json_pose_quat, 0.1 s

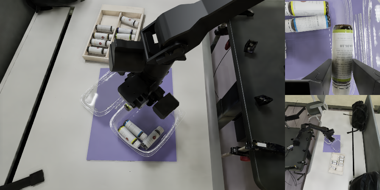R 474 114 93, 29 7 -96, 71 -68 16, 22. Camera 437 349 577, 5 -45 -89, -100 -7 -2
{"arm": {"position": [0.474, 0.114, 0.093], "rotation": [0.025, 0.906, 0.397, 0.147], "gripper": 0.022}}

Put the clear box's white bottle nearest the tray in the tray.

{"arm": {"position": [0.490, 0.090, 0.118], "rotation": [0.023, 0.928, 0.342, 0.145], "gripper": 0.017}}
